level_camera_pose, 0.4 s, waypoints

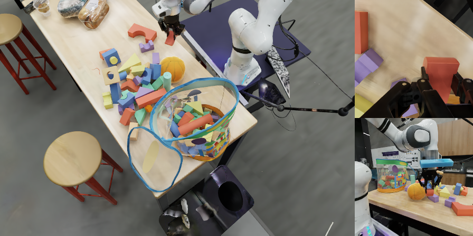R -30 963 975, -2 100 -1, 94 1 -34, 29. Camera 1073, 0 89 46, 100 0 0
R492741494498600499594501466029

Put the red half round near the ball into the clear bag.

R496715462499600497595500468000
